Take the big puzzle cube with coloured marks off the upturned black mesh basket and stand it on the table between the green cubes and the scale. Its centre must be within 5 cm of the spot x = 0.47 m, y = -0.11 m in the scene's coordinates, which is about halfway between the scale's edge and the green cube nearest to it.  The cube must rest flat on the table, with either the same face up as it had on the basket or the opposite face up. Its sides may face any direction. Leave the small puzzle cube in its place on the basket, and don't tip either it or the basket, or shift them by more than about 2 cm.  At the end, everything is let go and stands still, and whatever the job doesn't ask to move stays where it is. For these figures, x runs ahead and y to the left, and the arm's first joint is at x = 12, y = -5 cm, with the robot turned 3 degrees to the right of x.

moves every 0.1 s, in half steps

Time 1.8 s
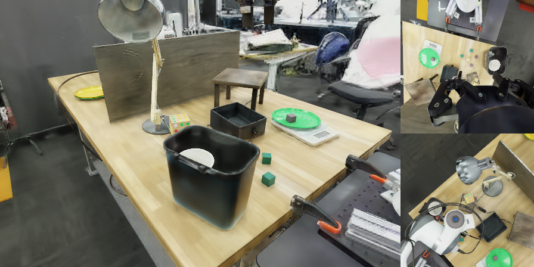C530 R531519392508599491436498423088e618431324

R480520507504506502500
R459540517508514505500
R442558524513520507500
R432570527513522507500
R432572527512522505500
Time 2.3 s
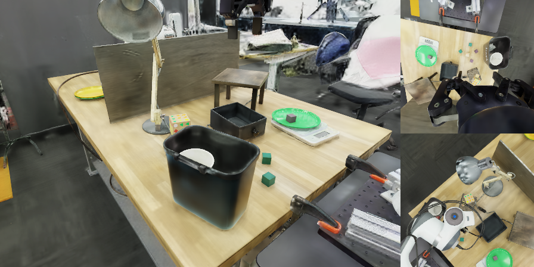C530 R523526395503600496430499429088e614431327

R432572531512522505500
R434570535515524507500
R434570537517524507500
R437570539517526507500
R437572539517526507500
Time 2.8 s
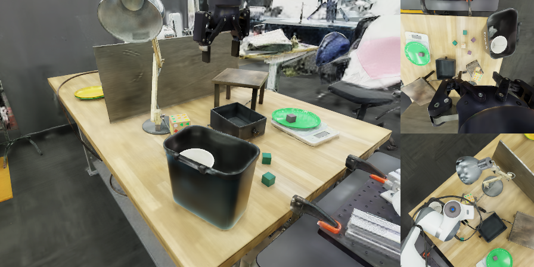C530 R511538399498600502421500438088e606431334

R439572538517526507500
R439572538517526507500
R437572539517526507500
R435572539517526507500
R433572541515524509500
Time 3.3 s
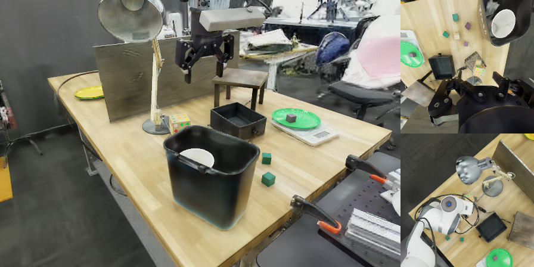C530 R500553405495599514412502452088e595434343

R431572543515524509500
R431574543513524509500
R435572539513522507500
R440566534511518507500
R448556532508516505500
